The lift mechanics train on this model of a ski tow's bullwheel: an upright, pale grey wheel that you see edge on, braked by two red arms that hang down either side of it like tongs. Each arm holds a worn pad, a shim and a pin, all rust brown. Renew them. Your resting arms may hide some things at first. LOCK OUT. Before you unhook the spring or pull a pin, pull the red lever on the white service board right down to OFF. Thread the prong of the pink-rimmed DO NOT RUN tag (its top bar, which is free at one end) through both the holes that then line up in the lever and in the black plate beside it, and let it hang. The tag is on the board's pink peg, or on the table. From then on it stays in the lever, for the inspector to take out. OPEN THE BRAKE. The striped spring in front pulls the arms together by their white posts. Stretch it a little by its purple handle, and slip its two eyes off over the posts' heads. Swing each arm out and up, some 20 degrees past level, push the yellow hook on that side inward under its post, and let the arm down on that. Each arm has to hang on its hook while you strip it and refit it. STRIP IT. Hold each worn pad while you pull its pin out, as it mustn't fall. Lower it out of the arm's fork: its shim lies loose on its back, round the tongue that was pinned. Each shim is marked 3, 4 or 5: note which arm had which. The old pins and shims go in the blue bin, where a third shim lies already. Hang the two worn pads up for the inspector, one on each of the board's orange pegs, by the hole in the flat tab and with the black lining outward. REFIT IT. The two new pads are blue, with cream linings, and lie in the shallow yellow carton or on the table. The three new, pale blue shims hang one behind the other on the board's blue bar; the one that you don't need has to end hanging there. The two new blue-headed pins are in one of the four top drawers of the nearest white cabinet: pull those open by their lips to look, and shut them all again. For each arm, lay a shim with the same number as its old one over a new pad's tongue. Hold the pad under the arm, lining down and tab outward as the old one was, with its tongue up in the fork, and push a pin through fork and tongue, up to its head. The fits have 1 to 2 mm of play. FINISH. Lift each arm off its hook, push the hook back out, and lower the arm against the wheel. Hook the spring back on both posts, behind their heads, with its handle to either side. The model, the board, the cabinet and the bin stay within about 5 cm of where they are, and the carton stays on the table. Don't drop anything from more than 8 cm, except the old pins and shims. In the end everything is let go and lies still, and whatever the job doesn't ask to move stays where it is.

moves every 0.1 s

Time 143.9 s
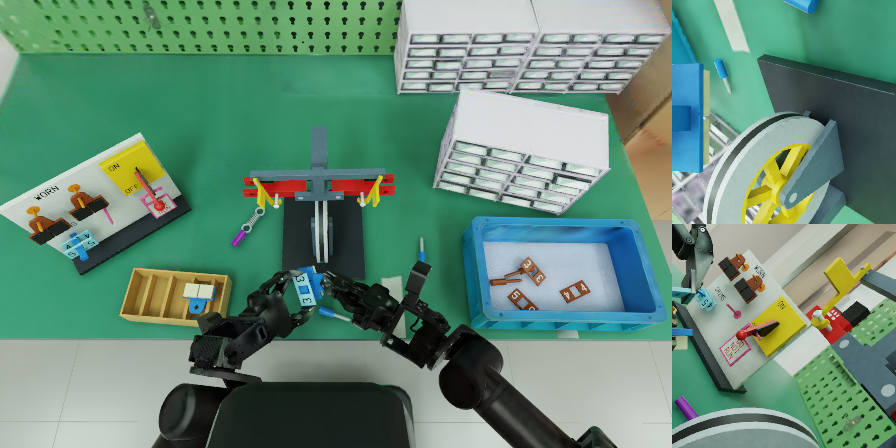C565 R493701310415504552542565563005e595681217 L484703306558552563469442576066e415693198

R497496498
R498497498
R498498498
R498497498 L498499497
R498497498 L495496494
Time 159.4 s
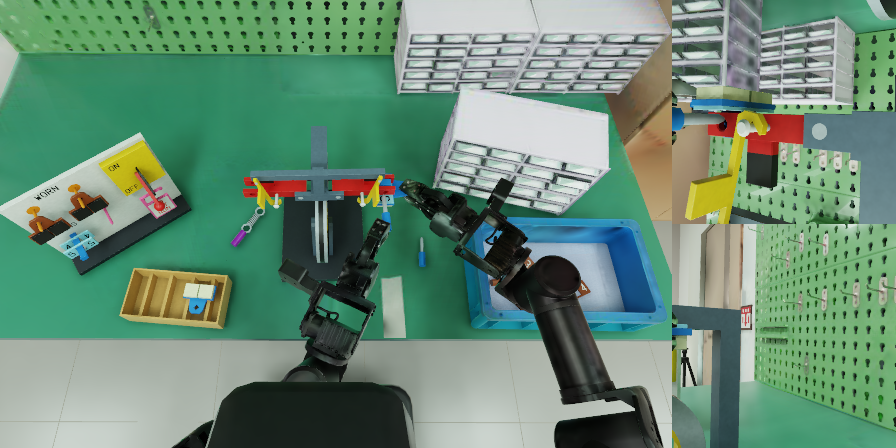C565 R531683352421501562501600501005e595674239 L520680330542501591499400501015e440697219

L502496507500501501490
L502497505
L500500500
L500500500500500500490
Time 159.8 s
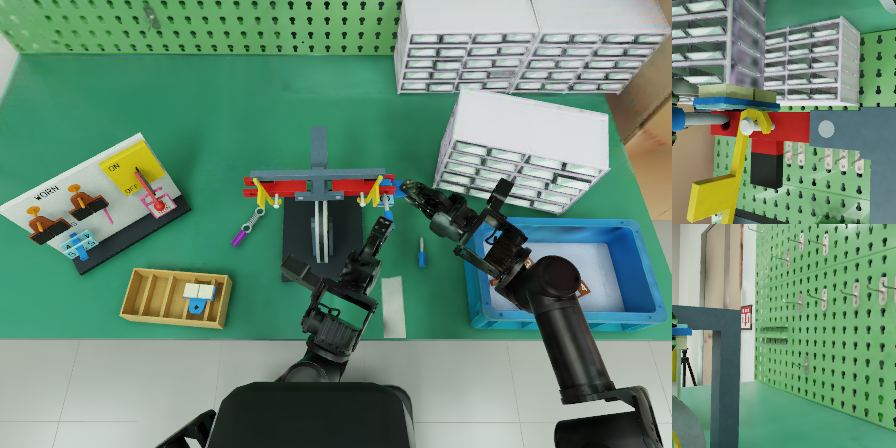C565 R531683352421501562501600501005e595674239 L522680330544502590500400502015e439697222

hold
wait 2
L499498497
L498497493
L498497491501499500490
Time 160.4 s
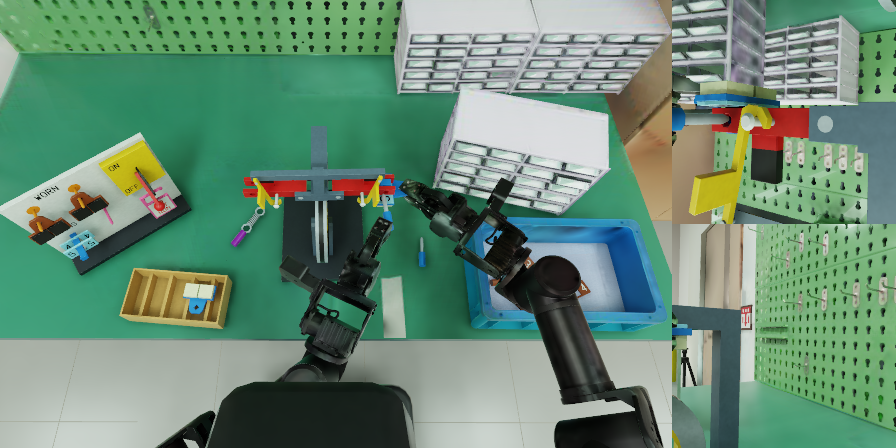C565 R531683352421501562501600501005e595674239 L521679329544502590500400502015e438697222

L499499492e487498510
L500500495e487498512
L502496498
L501497499
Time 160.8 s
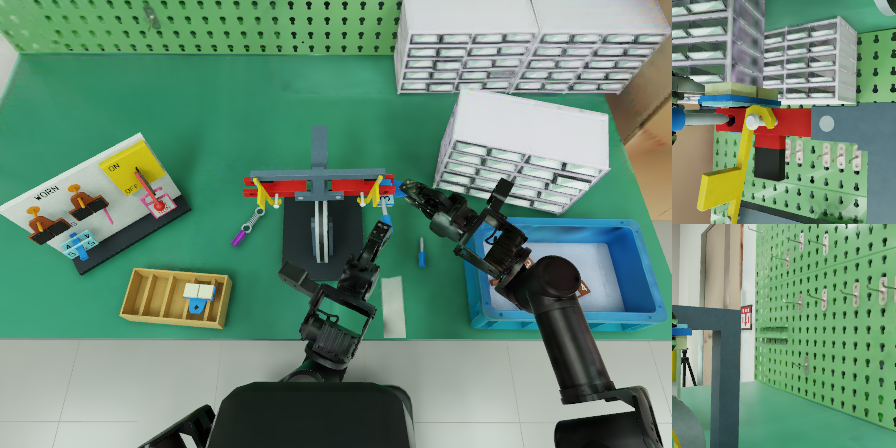C565 R531683352421501562501600501005e595674239 L521679328543502590500400502015e435696224

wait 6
L500500503
L501500506
L501501508
L500500508e492496517
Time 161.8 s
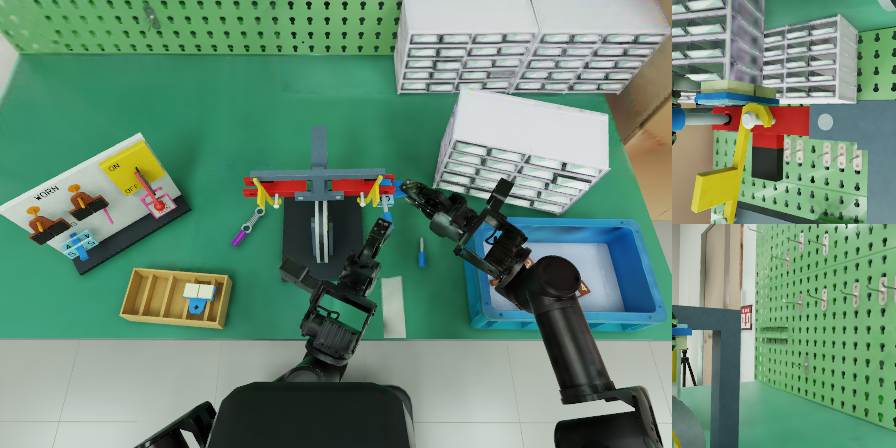C565 R531683352421501562501600501005e595674239 L521679330543502590500400502015e435696226

L500501508e490495520
L501499505
L500500500
L500500500
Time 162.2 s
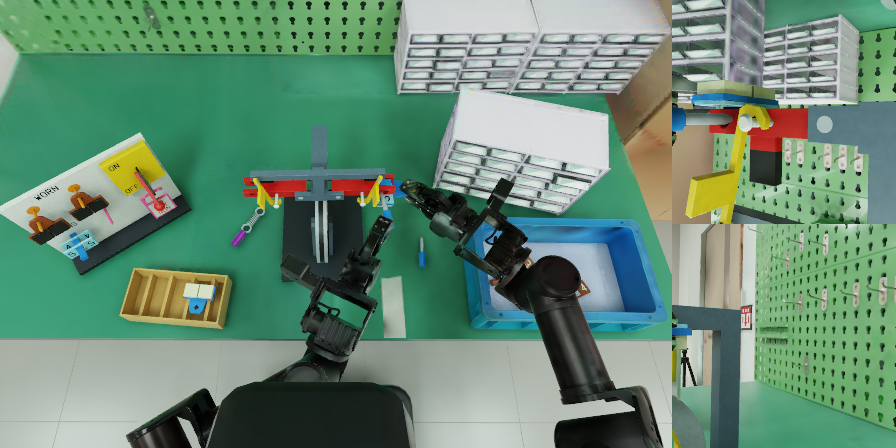C565 R531683352421501562501600501005e595674239 L521679331544501590500400502015e433695230

hold
hold
hold
L500501496
L499501492
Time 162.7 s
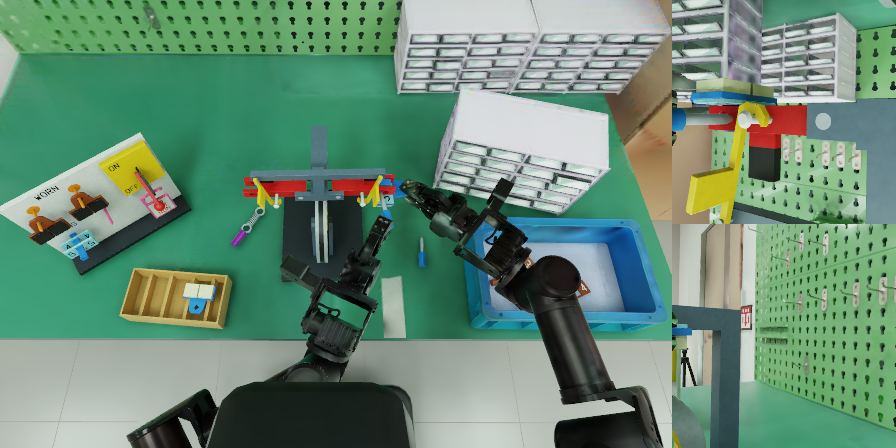C565 R531683352421501562501600501005e595674239 L521679330543501590500400501015e433695230

L500502491
L499502492499501500490e490498505
L499501495e491498507
L501498498
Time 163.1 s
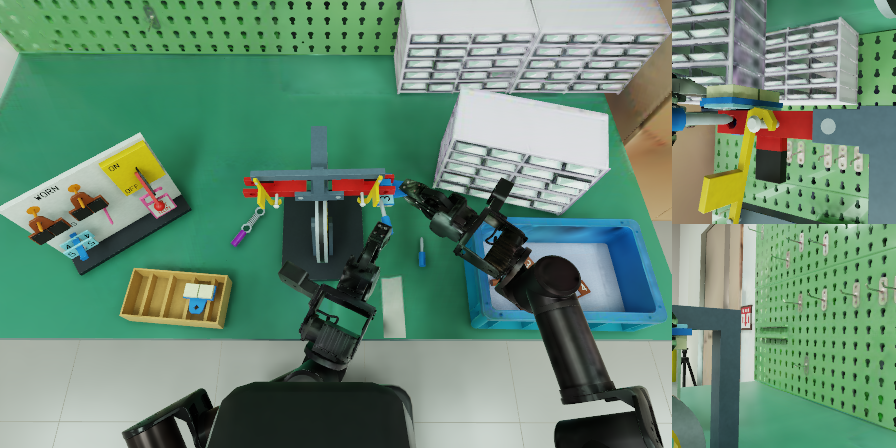C565 R531683352421501562501600501005e595674239 L521680328544502590500400502015e431695231

hold
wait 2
L500500503
L500500506
L500500508
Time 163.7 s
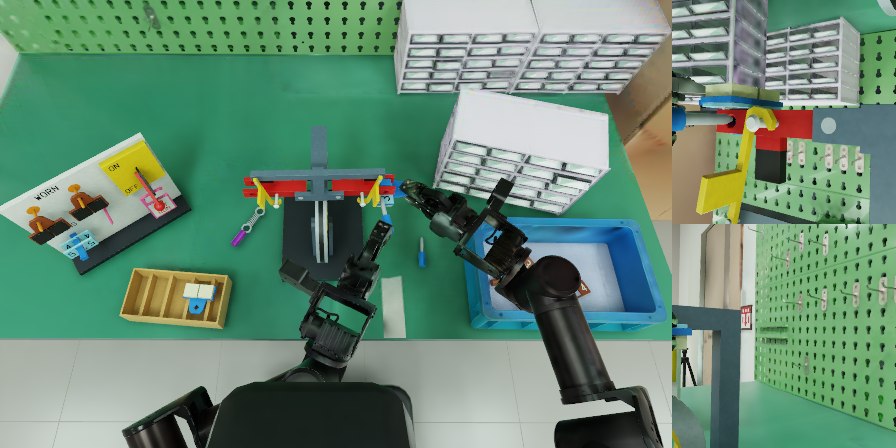C565 R531683352421501562501600501005e595674239 L521680329544502590500400502015e431694232

L500500509
L500500509e496495514
L499500508501500500490e495495515
L500499506
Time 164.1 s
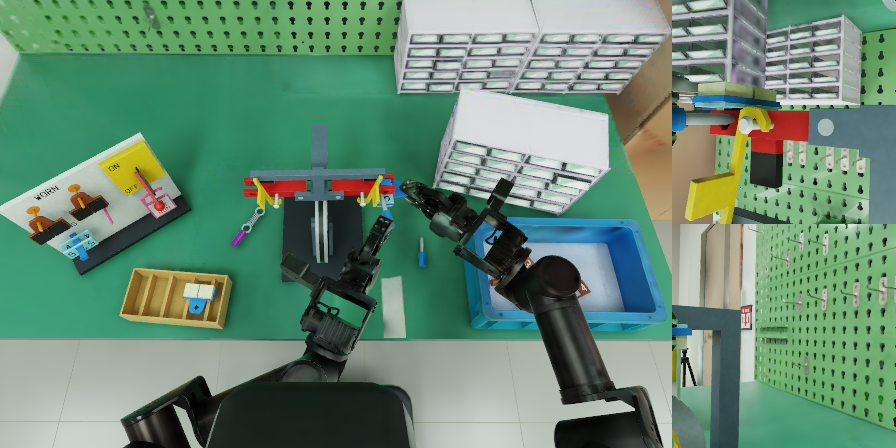C565 R531683352421501562501600501005e595674239 L522680331545502589500400502015e430693235

L500500500500500500490
L500500500
hold
hold
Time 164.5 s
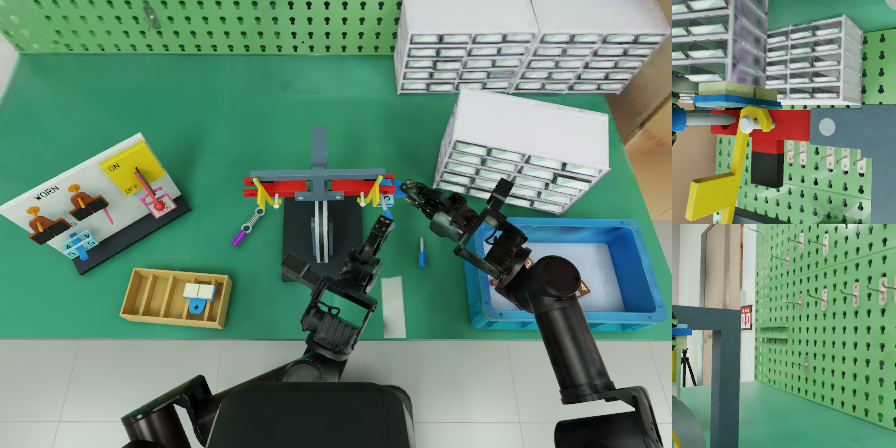C565 R531683352421501562501600501005e595674239 L522680331545502589500400502015e430693236

hold
L499500496
L498500491501499501490
L499501490
L499502491
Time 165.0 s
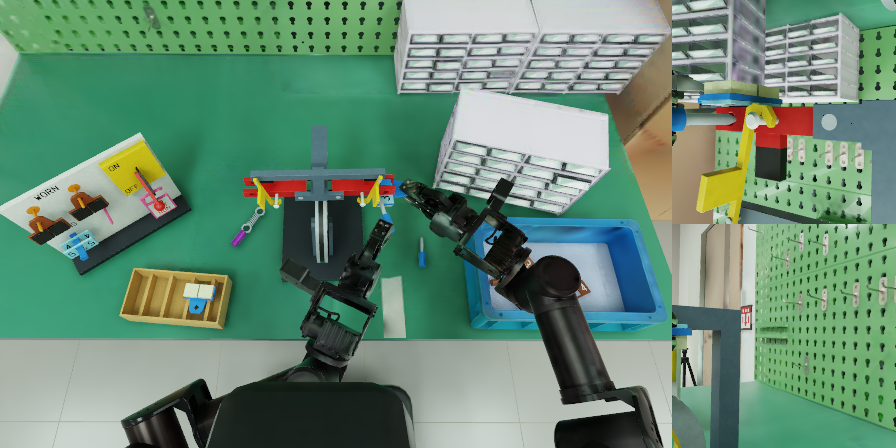C565 R531683352421501562501600501005e595674239 L521679328544501590500400501015e430693235

L499501495e495499502
L500501498e496498504
hold
hold
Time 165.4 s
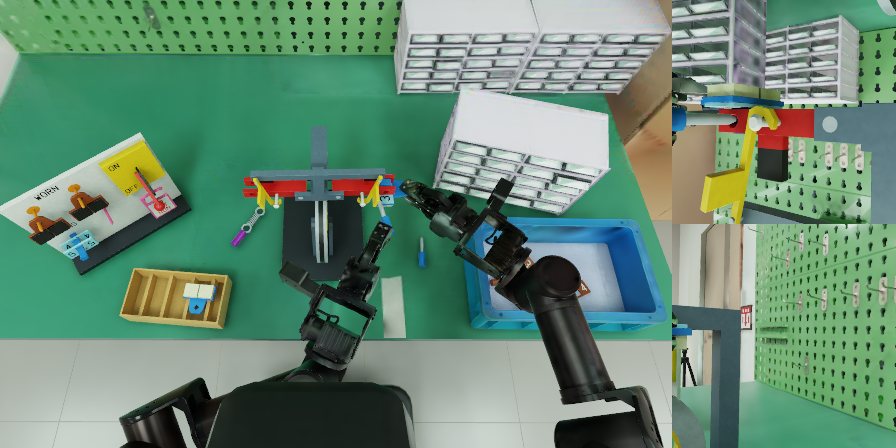C565 R531683352421501562501600501005e595674239 L521680328544501590501400501015e428693235

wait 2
L499500500501505500490
L499499502501510500490
L495498505500512500490
L495496505501514500490
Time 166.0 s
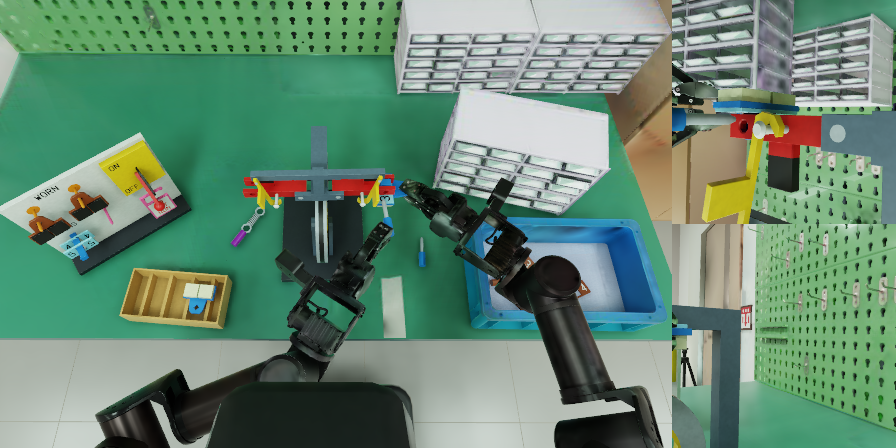C565 R531683352421501562501600501005e595674239 L522681328558501582500400502015e420691238

L495496507501509501490
L495496510501504501490
L499497508500504500490
L497500509500503500490
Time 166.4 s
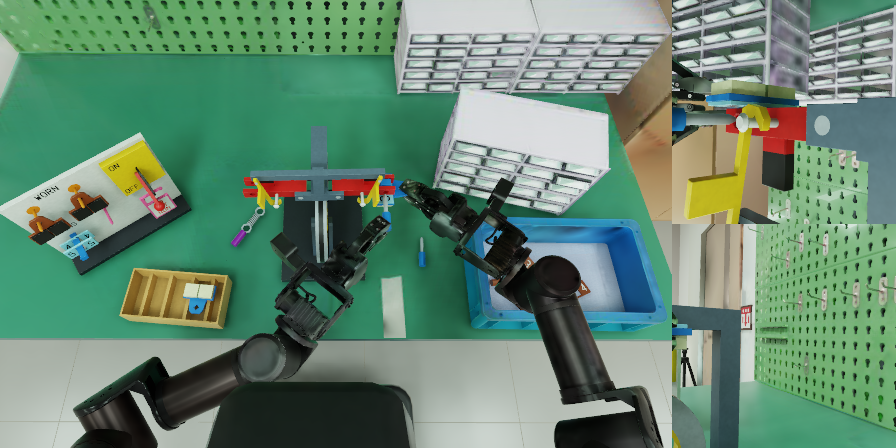C565 R531683352421501562501600501005e595674239 L521679330564501577500400501015e415688241

L498499509
L498500509
L499500509
L498500510
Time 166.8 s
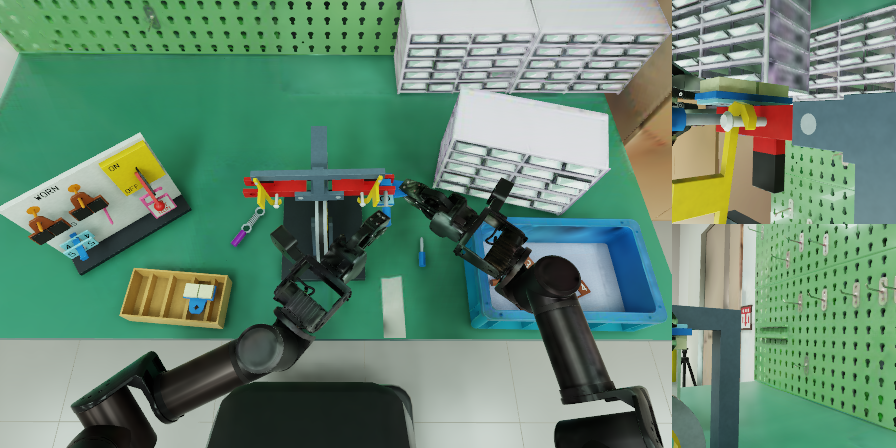C565 R531683352421501562501600501005e595674239 L521679332565501576500400501015e414687243

L497500511
L497500511
L497500511
L497500511
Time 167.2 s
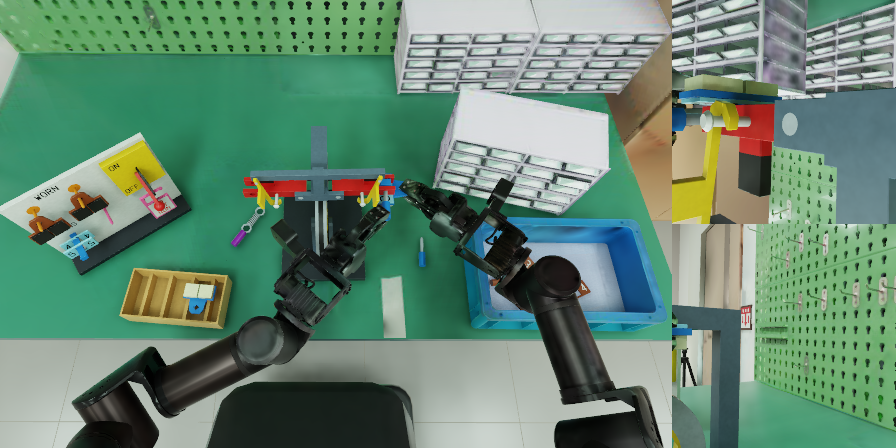C565 R531683352421501562501600501005e595674239 L521679336566501576500400501015e415686245

L497500511
L497500511
L497500511
L497500511
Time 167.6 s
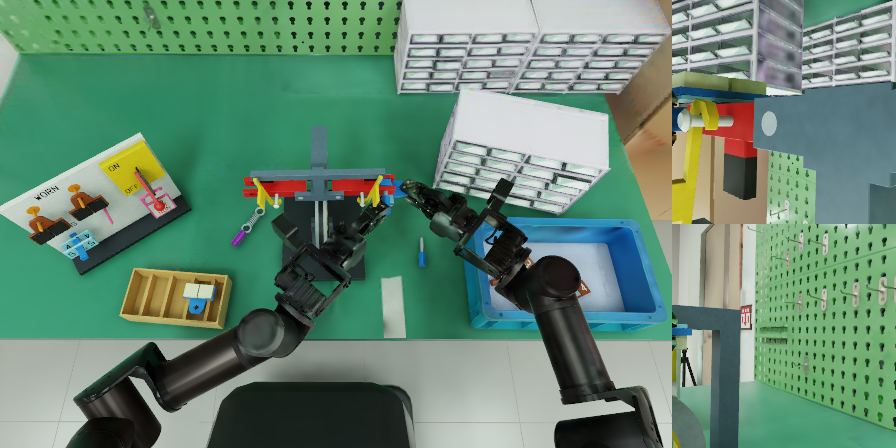C565 R531683352421501562501600501005e595674239 L521679339566501576500400501015e416685246

L497500508
L497500505
L497500504
L497500504
L497500503
L497500503
L497500503
L497500503
